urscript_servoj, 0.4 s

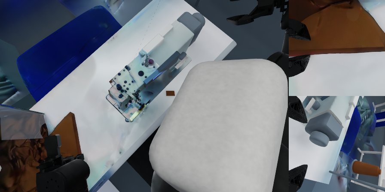R joints 19 -22 -66 -110 4 28 96, 272 -550 239, 71 40 -58, 49 -87 0, 92. L joints 5 40 -14 -121 -37 87 -73, 314 356 22, 12 -8 -99, -56 -83 0, 33. Camera 161 56 872, 15 -15 -98, -71 -70 0
servoj([0.3292, -0.3922, -1.1530, -1.9140, 0.0658, 0.4882, 1.6787]) # right
rq_move(0) # right
servoj([0.0903, 0.7037, -0.2364, -2.1098, -0.6415, 1.5105, -1.2692]) # left
rq_move(164) # left

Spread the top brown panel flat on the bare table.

servoj([0.0950, 0.6711, -0.2248, -2.0871, -0.7325, 1.4774, -1.3308]) # left
rq_move(166) # left
